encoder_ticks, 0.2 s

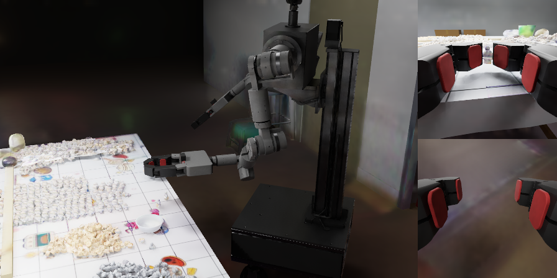R joints 104 -88 70 88 -13 -56 -158, 701 -420 -40, 74 -3 -68, 1 -100 5, 106. L joints -79 -90 150 -56 95 98 -130, 589 468 36, 84 55 -1, 54 -84 -6, 3. Torso joints 506. Base. Head 52 37. Camera -344 2122 855, 34 -88 -34, -93 -36 0
3230,1043,2848,3048,1904,1405,249,106,1151,1027,3752,1415,3129,3159,571,3,506,0,0,2048,2635,2470

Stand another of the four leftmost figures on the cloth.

3230,1043,2848,3048,1904,1405,249,106,1158,1013,3726,1427,3155,3146,568,0,506,0,0,2048,2634,2470
